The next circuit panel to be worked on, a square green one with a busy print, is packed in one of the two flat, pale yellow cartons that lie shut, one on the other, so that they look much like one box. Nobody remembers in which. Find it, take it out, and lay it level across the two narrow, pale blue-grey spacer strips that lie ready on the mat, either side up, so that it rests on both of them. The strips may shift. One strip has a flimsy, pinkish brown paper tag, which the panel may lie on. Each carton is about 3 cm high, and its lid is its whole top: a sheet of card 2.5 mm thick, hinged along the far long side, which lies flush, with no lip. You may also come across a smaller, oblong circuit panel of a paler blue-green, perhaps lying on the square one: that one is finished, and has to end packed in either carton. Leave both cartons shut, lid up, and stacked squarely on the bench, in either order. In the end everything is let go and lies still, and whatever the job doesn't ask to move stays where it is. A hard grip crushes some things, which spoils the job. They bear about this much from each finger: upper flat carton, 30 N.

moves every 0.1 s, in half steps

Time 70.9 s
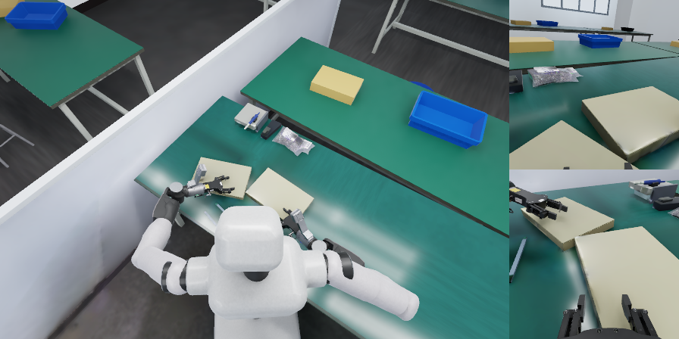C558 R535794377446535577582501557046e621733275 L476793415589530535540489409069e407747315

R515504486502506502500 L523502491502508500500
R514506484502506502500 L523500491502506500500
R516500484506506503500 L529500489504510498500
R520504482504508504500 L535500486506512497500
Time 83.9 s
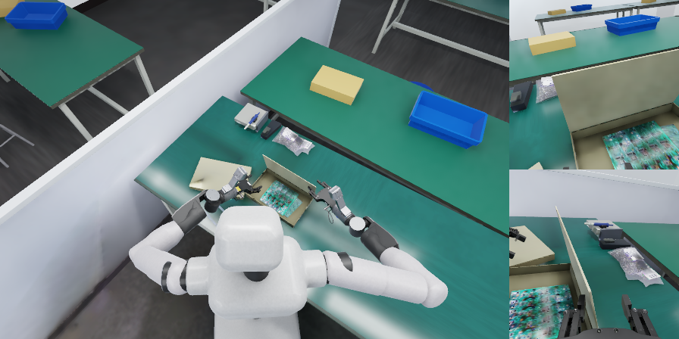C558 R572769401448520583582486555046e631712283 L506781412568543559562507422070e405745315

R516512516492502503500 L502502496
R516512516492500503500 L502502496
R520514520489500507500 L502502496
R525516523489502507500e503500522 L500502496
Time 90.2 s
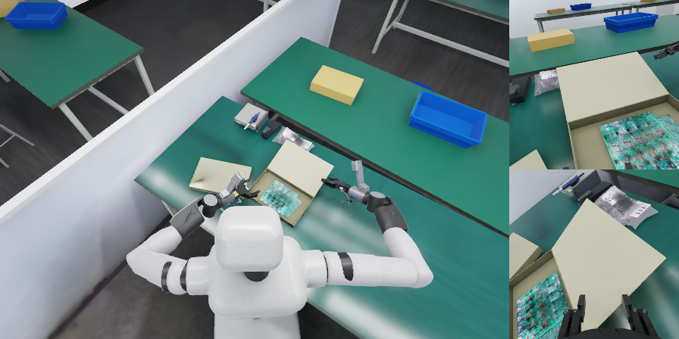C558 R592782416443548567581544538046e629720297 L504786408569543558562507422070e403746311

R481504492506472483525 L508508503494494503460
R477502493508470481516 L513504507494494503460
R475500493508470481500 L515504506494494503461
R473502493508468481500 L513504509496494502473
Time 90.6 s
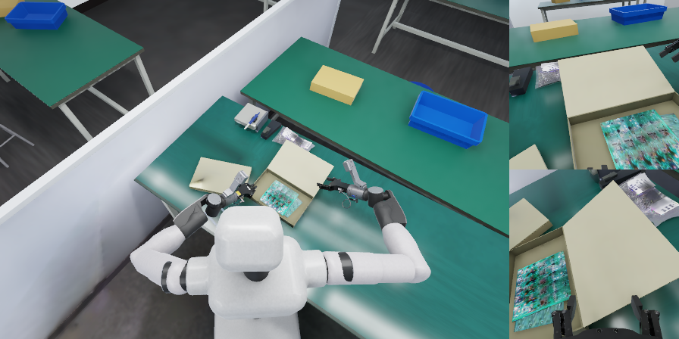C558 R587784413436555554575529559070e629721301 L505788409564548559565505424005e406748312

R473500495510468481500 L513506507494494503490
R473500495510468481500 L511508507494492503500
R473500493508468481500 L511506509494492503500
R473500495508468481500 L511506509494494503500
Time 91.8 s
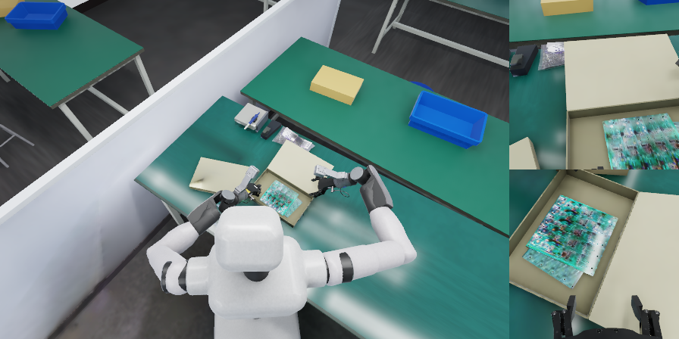C558 R574788407440577521524493597070e625724314 L511793412553560560574501433000e417753317

R469500492508468481500 L511506509494492503500
R471502491508466481500 L513508507494494503500
R469500492508466481500 L511508507494494503500
R471502491508468481500e493488527 L511508509494492503500
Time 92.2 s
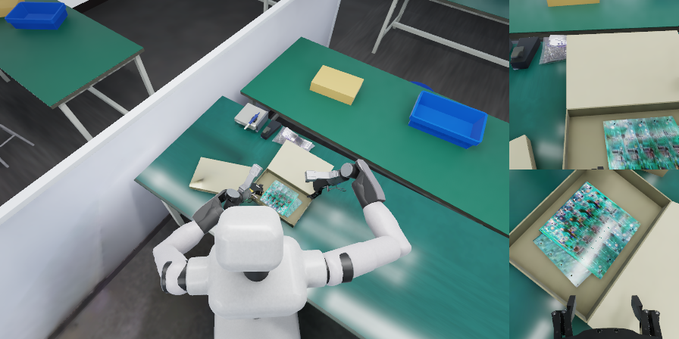C558 R569789405449585511497485599070e622725320 L514795413548564560578500437000e423755319

R469500490508466481500e495484529 L509508509494492505500
R475502491510466479500 L509510507494494503500
R473500493510466479500 L509510507494494503500
R471502489508466479500 L507512509
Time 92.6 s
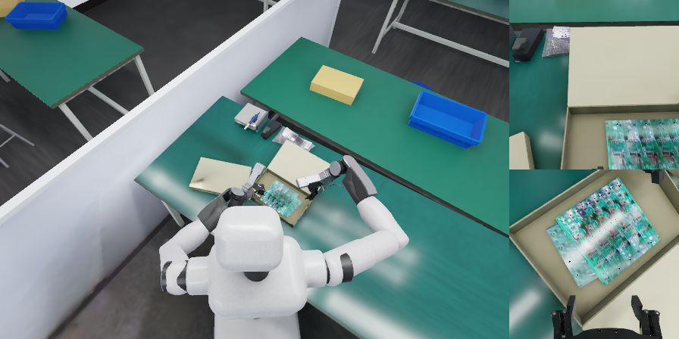C558 R564790403461592506471482594070e621723325 L515797415544567560581500441000e427757320

R469502490508466481500 L511510509
R469502490508466481500e492480531 L507512507
R471504489508466479500e492474533 L509514505
R477500495510466479500 L507514507
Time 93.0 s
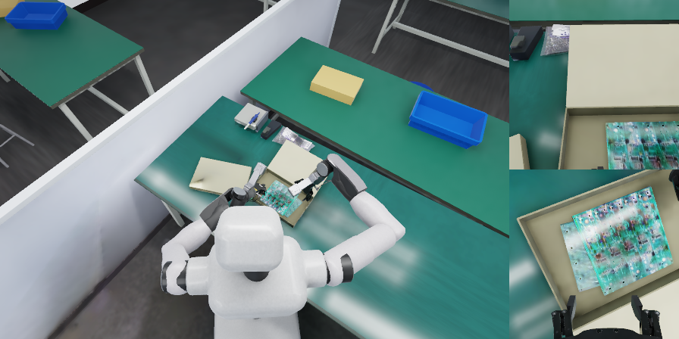C558 R559792401474596503447483583070e618721331 L516799416544567560581500441000e429757321

R475500493508466479500 L507516507
R473502489508468479500 L507516507
R469504490508466481500e486476534 L507516505
R473508491506472483500e486476532 L507514505
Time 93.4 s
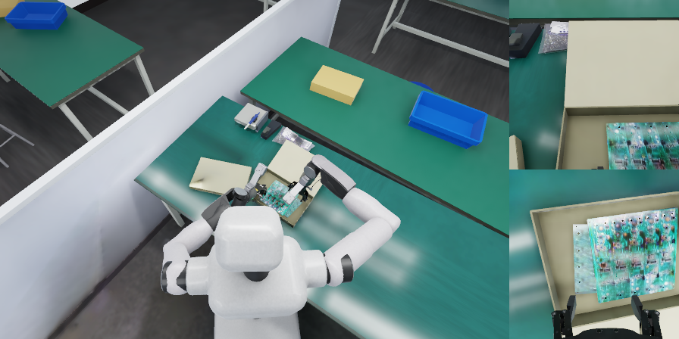C558 R554793398487599503428488568070e615719336 L517802417544567560581500441000e430757322

R477510497506480485500 L505512506
R477514497505482489500 L505510506
R483512494501488494500 L504506504
R489514495500494496500e494478515 L504504502
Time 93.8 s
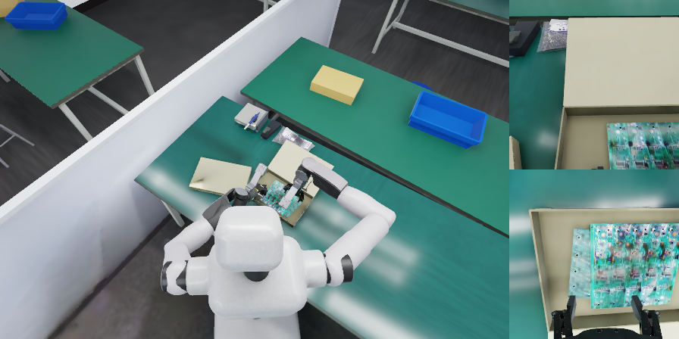C558 R551795398492600505421491561070e613719339 L518804418544567560581500441000e431757323

R492516497e496472517
R494512501 L502502502
R492512501
R492514501 L502502502
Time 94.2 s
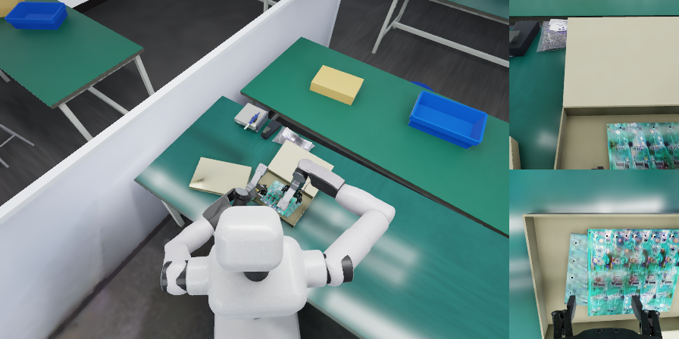C558 R549798398493600505420491560070e612715342 L518804418544567560581500441000e432757323

R494514499e495480511
R494514497e495476513 L502504502
R498508502
R496506502
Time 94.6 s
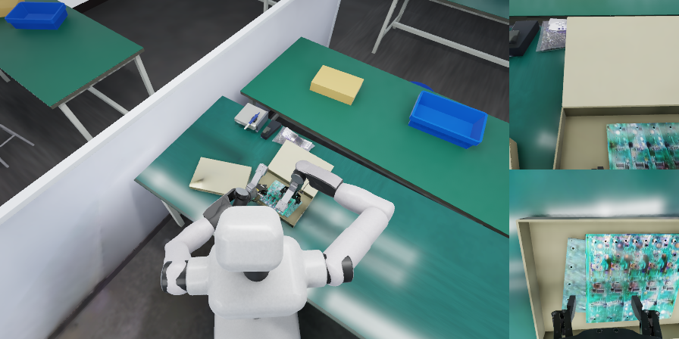C558 R548801397493600505420492560070e611713344 L518805418544567560581500441000e432757323

R496508500
R498508500e497482508
R498510498e497478510 L500502500
R500504502
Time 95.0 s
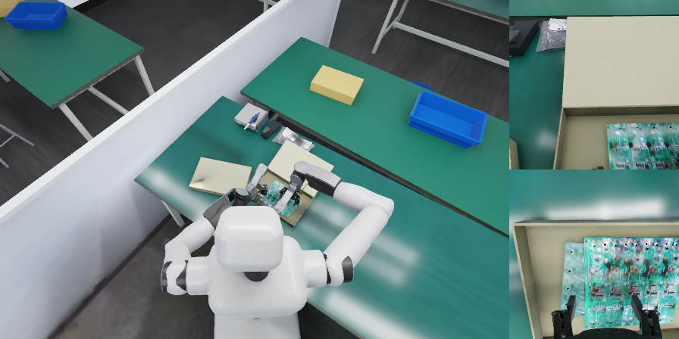C558 R547802397493600505420492560070e610711345 L518805418544567560581500441000e432757323

R498504502
R498506500 L500502500
R498506500
R498506498e495482509
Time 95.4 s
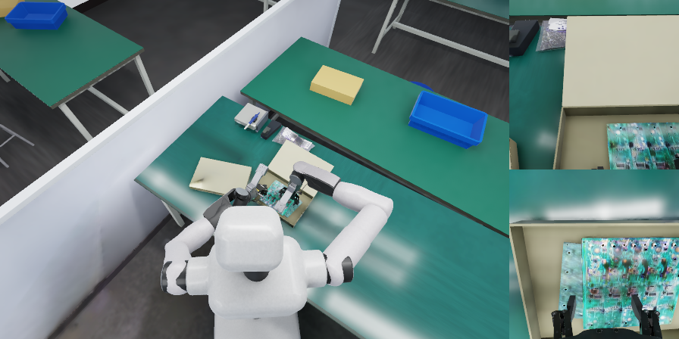C558 R546803397493600505420491560070e609711346 L518805418544567560581500441000e432757323

R498508498e495478511 L500502502
R500504504
R498504502
R498504500
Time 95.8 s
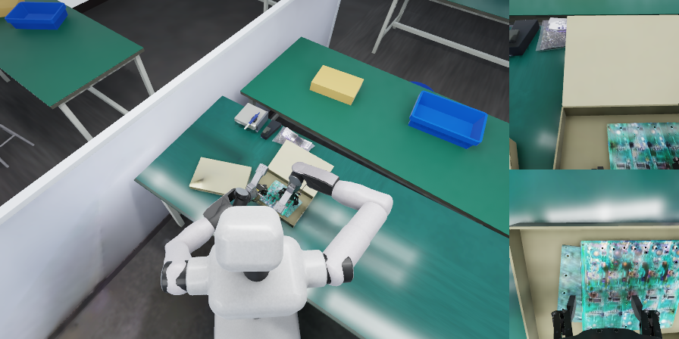C558 R546804397493600505420492560070e608709347 L518805419544567560581500441000e432757323

R498506500
R498506500
R500504498e497486506
Re498486504
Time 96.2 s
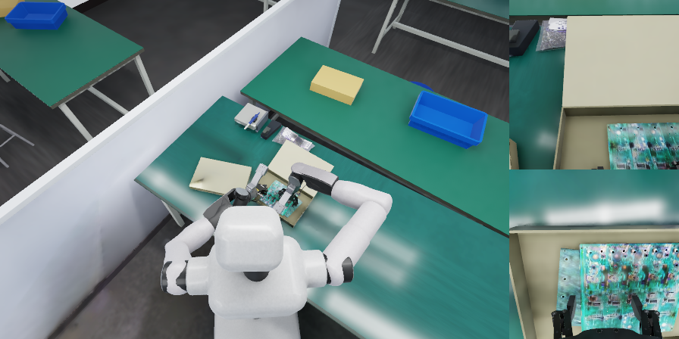C558 R545805397493600505420492560070e608708348 L518805419544567560581500441000e432757323

hold
hold
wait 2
R498504500 L502504500
R498506500 L504508500
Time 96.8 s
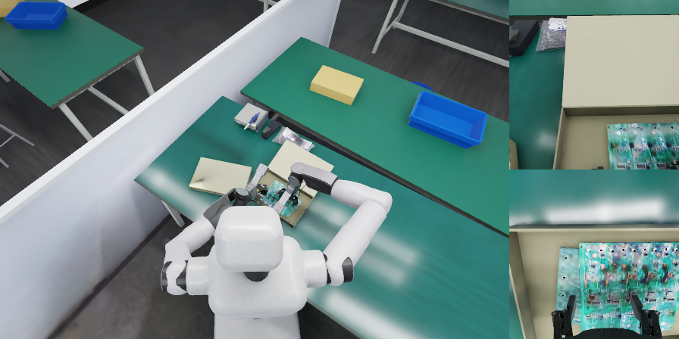C558 R545805397493600505420492560070e608707348 L519806419544567560581500441000e432757323

R500508500 L504510500500502500500
R500510500500502500500 L502510500
R500508500 L500506500
R500506500 L500504500
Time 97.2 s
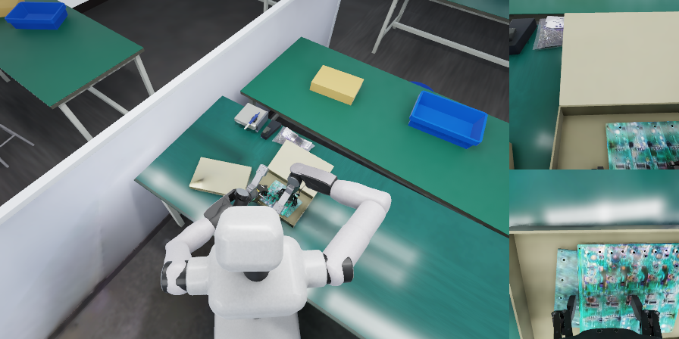C558 R545806397493600505420491560070e607708349 L519807419544567560580500441000e433757323

R502506502e495488507 L502504500
R500508500e495486507 L502506500
R502504504 L502506500
R500504504 L502506500
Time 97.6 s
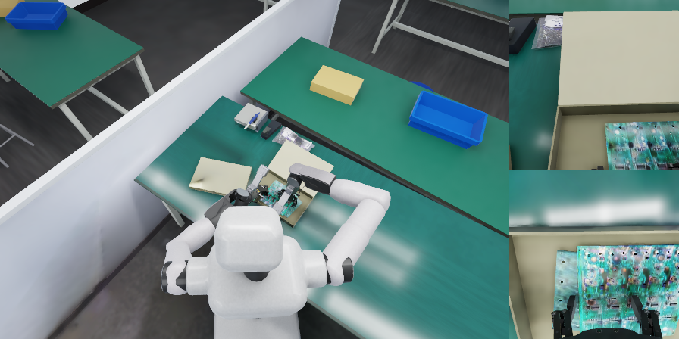C558 R545807397493600505420492560070e606706349 L520808419544567560580500441000e433757324

R500504502500502500500 L502506500500502500500
R500506500 L502506500
R500508498 L498506500
R500508498 L498508500
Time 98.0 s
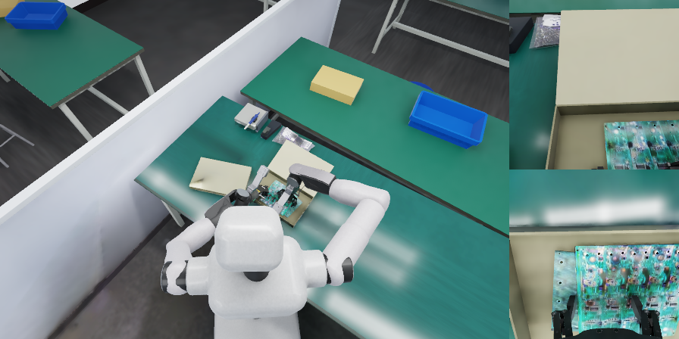C558 R544808397493600505421492560070e606707350 L520809419545567559580500440000e433757324

R502508500 L498508500
R502510500 L498510498
R502508500 L498508498
R502506500e496492504 L498508496
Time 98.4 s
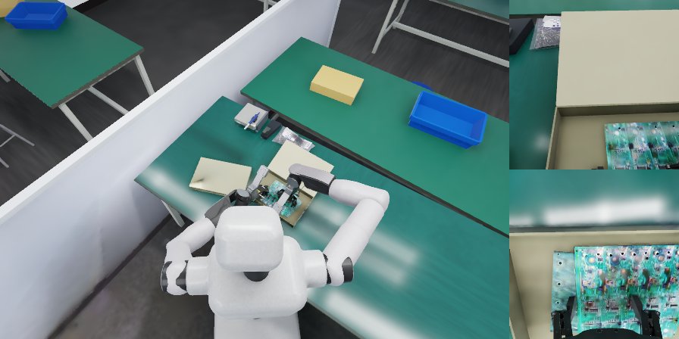C558 R544808398493600505421492561071e606707350 L520809419545566560580500440000e433757324

R502506498e498492504 L498508496
R502506500 L496508496
R502506498 L496508496
R502506498 L498508496
R502506498 L498508496
R502506498 L498508496
R502506498 L498506496
R502506498 L498506496
R502506498 L498506496
R502506498 L498506496
R502506498 L498506496
R502506498 L498506496
R502504498 L505502491
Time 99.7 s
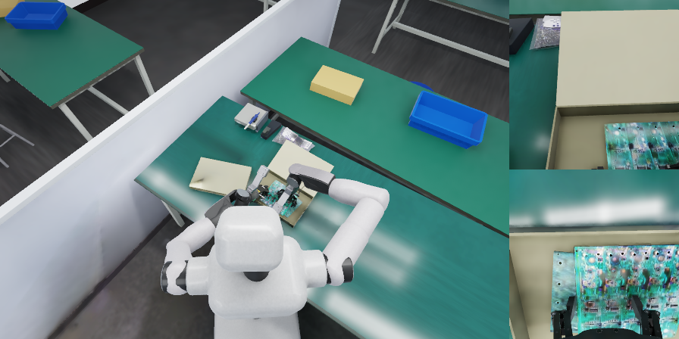C558 R544808398493600505421492561071e605706350 L520809419545566560580500440000e433757324

R502502498 L511500487
L511500487
R500502500 L511500489
R498502502 L511500491
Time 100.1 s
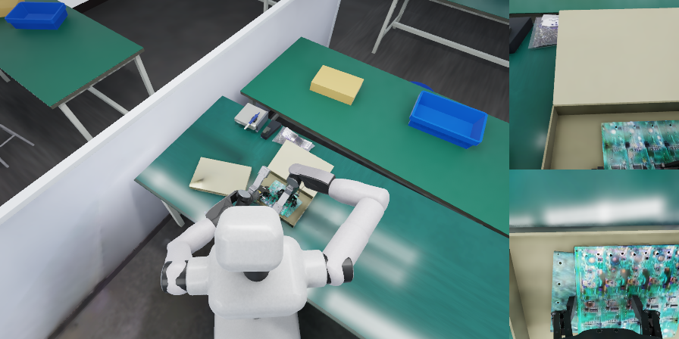C558 R544808398494600505421492561071e605706350 L521809418544567560580500440000e434757323

R496502502 L511500491
R494502505 L511500491
R494502505 L511498491
R496500504 L511498491
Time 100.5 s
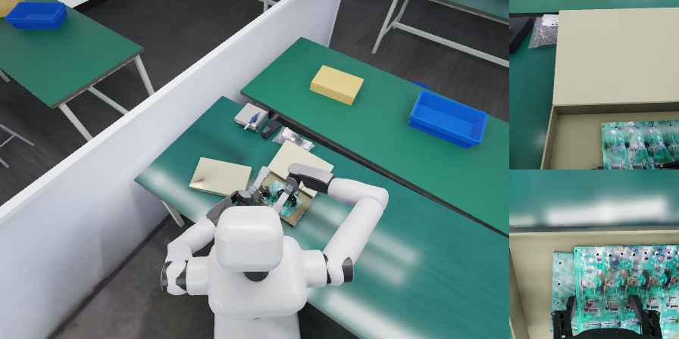C558 R544808398494600505421493561071e605706351 L521809418544567560580501441000e434758323

R496498502 L511498491
R496498502 L511496491498502496500
R496494504 L511492491495502494500
R494492505 L511490493495502491500
R494482505 L511482495495502489500
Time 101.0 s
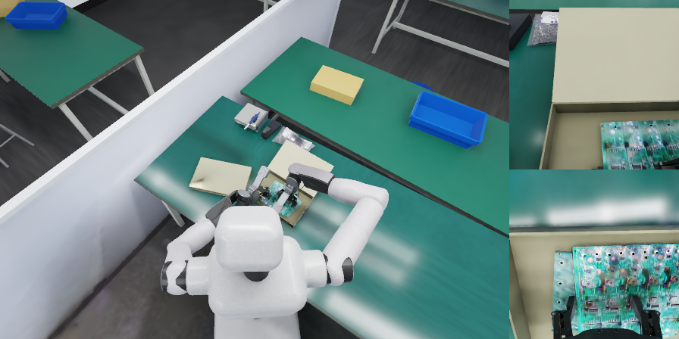C558 R544808397495600504421493561071e605705351 L521809417545568558580497441000e434758323

R494474505e502480500 L510474497495502489500
R493468507e504476500 L510464499497502490500
R495466509 L510458501497502492500
R495464509 L512456501497502492500
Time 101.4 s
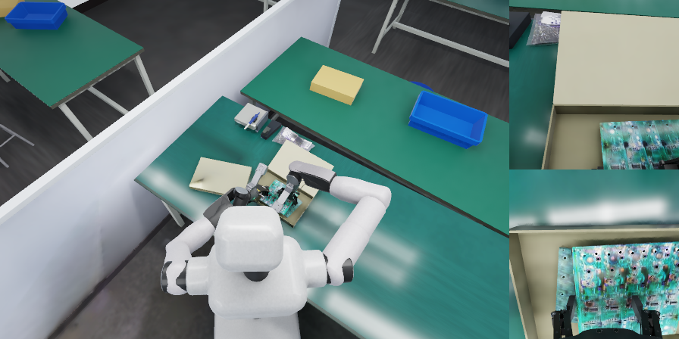C558 R545803397495600504421493561071e606702350 L521805416548568555580491441000e433757323

R493470509 L512460503499500492500
R491480509 L510472503
R493490507 L510482501
R493494505 L512488499
